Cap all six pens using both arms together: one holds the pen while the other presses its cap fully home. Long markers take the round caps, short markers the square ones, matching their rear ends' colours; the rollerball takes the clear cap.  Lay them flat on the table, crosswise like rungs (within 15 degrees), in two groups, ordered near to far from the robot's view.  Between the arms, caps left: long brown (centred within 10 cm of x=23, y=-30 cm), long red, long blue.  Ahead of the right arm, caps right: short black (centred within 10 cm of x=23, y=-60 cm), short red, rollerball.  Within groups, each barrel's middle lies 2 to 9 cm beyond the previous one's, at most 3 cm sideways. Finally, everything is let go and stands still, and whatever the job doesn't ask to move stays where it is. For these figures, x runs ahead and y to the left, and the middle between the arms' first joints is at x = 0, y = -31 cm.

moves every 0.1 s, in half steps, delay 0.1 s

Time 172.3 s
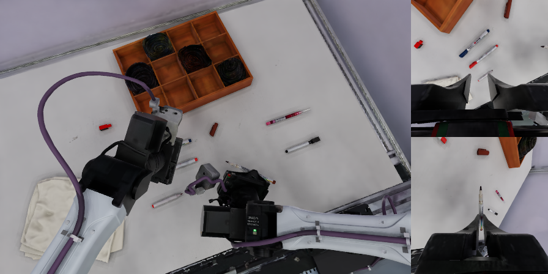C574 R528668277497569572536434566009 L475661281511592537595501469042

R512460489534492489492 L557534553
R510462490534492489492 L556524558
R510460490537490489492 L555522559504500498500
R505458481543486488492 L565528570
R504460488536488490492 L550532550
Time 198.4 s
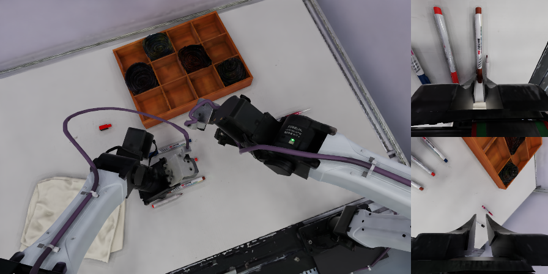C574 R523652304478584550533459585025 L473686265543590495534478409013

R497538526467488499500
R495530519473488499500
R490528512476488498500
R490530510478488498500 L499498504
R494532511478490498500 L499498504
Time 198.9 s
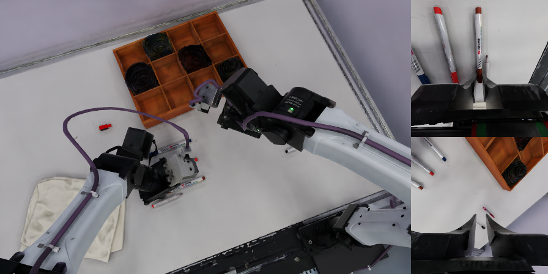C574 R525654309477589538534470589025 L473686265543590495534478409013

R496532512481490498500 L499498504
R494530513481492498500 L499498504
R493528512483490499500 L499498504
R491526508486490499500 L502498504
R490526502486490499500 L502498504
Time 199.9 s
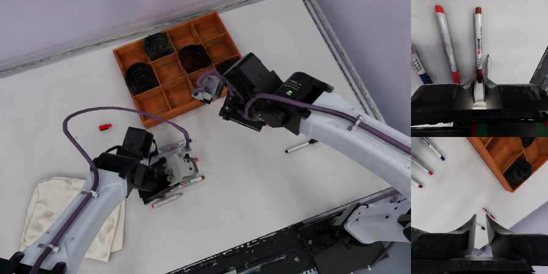C574 R525657312476592531534478591025 L472686266542591495534479408013

R497514498494494498500
R500504497
hold
hold
hold
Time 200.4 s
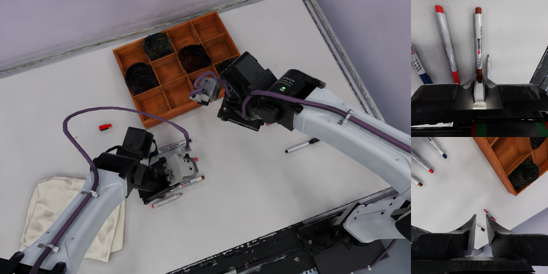C574 R525659312477593527530480593025 L472686266542591495534479408013

hold
R499498502502502501495 L503498500501500498519
R499498502502502501495 L503498500501500498519
L503498500501500498517
L498502509
L498502509
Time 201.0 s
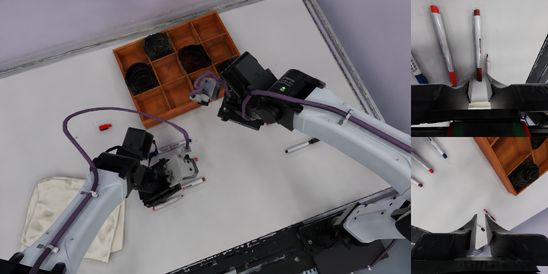C574 R525659312477593527530481593021 L473686264544590493534476409030

L498502509
L498502509
L496502505
L495502493
L494490488
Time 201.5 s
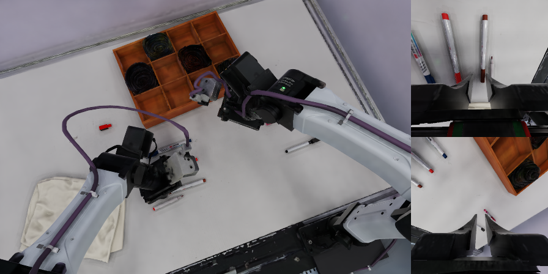C574 R525659312477593527530481593021 L473686267544590497534480408030

L493476492
L483454502
L472432513499500504500
R488500490500496500500 L450430527502498507500
R476502478498492499500 L429440531504496511500
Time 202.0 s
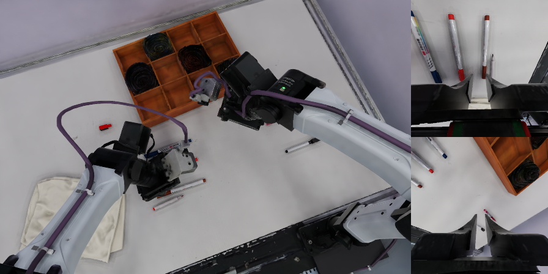C574 R525659312476593527530480593021 L471682270543590498535481408030

R470504471496488499500 L420454526503496512500
R453508453494482498500 L418464526504496514500
R441512440493478497500 L416470528504498514500
R434516429491474493500 L417474531503498515500
R454516445491482493500 L441482519501500511500
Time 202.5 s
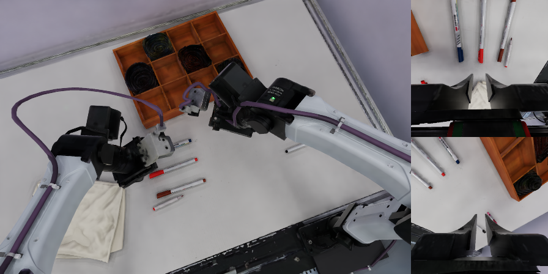C574 R517659306474593525522481596021 L457674278536593507541491409030

R458520446489482491500 L441490519498500512500
R461522443489482491500 L438496517497500510500
R450524432488478490500 L423494528498498512500
R460520438489480491500 L438496520500498510500
R460522438488480490500 L438496520498498512500
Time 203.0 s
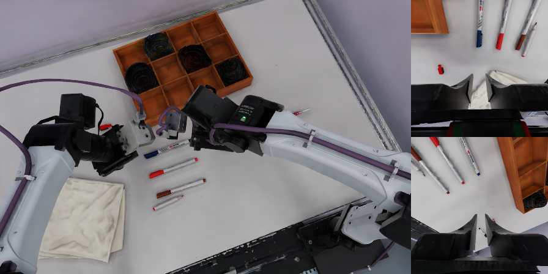C574 R506662297473594519509483598021 L444672286529595513544499410030

R462522439488480490500 L440498521498500512500
R450526432488476490500 L427496534501498511500
R463524437489480491500 L441498522500498510500
R464528436488480490500 L437500521500496510500
R465526438489480488500 L437500524500498510500
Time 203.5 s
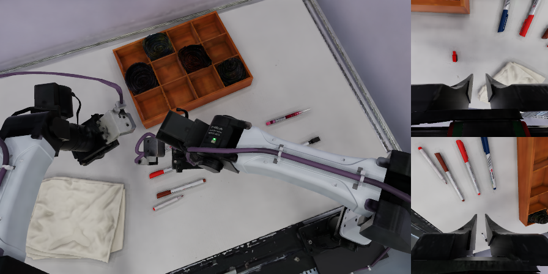C574 R497665287473596512496487599021 L431670292522596518547506412030

R453530431489476488500 L426500535501498511500
R466528437489480488500 L441502522500498510500
R470530435489478488500 L437506521500498510500
R469528437489478488500 L437506524500498510500
R455532431489474488500 L425504540504496511500
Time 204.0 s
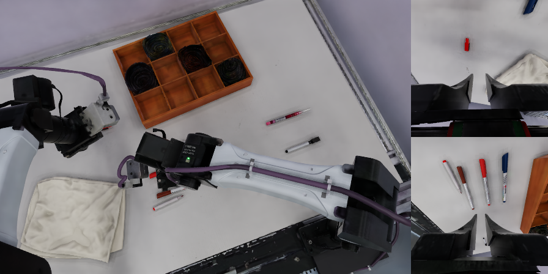C574 R488668278474596506485490598021 L420670298515596522548512413030

R450538422487470487500 L428506532502496510500
R460540425488472486500 L441508519501496508500
R473534435490474487500 L460506514499500507500
R483528448492478488500 L473504514
R489522456492480488500 L479504514499500504500
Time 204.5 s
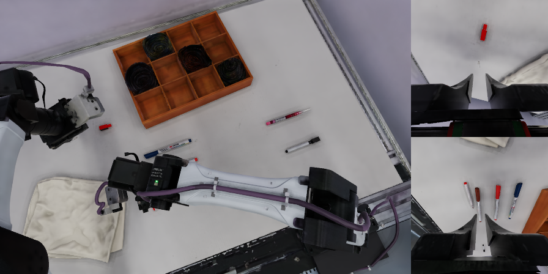C574 R476674267476597499472495596021 L409671303509596525550518415030

R492520463493482489500 L484504507
R497520465493482489500 L490506500
R503522467494484488500 L493504499
R503520467494484488500 L494504498
R502520468494484488500 L494504498
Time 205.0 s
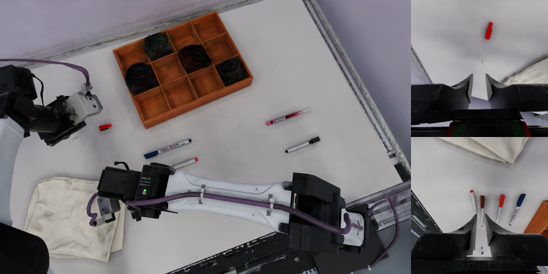C574 R472675263477597496467496594021 L407671305508596526549519415030

R502520468493484489500 L496504499
R505518471493486489500 L497504498
R510516475495488491500 L499506494
R512514479496488489500 L501504493
R513512480498490490500 L501502496
